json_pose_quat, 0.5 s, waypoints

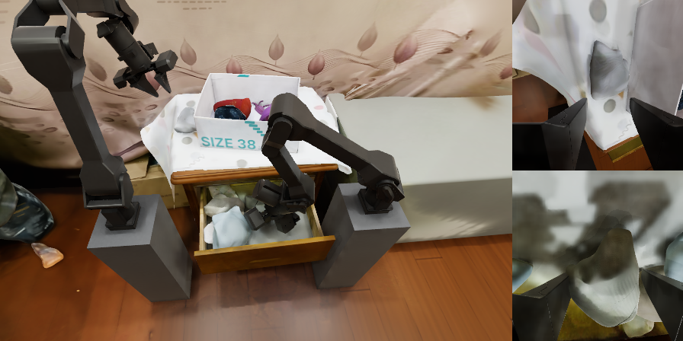R 120 -40 51, 41 37 -83, -57 82 9, 60. L 340 243 377, 1 -37 -93, -13 -92 36, 41. Camera -339 19 810, 64 -5 -77, -7 -100 1
{"right": {"position": [0.120, -0.040, 0.051], "rotation": [0.259, -0.276, 0.917, 0.125], "gripper": 0.060}, "left": {"position": [0.340, 0.243, 0.377], "rotation": [0.186, 0.980, -0.063, 0.015], "gripper": 0.041}}

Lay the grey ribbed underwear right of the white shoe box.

{"right": {"position": [0.090, -0.064, 0.100], "rotation": [0.248, -0.269, 0.923, 0.118], "gripper": 0.021}, "left": {"position": [0.243, 0.223, 0.410], "rotation": [0.113, 0.960, -0.251, 0.044], "gripper": 0.020}}
